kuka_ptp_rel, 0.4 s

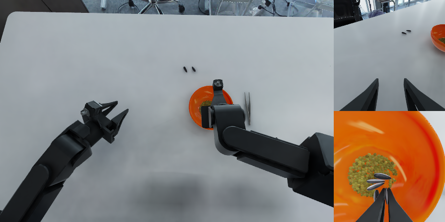R joints -54 25 88 -91 -65 -67 67, 446 -140 26, 19 -14 -97, 2 -99 15, 4. L joints 12 -36 -29 101 38 -6 -31, 453 165 100, 72 -51 -47, -58 -81 0, 39. Camera 349 22 552, 21 1 -98, 1 -100 0

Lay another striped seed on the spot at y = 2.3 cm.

R: PTP_REL {A1 -4.08, A2 0.71, A3 2.21, A4 -5.80, A5 0.59, A6 -5.23, A7 4.82}
R: GRIP(2.7)
L: GRIP(40.0)
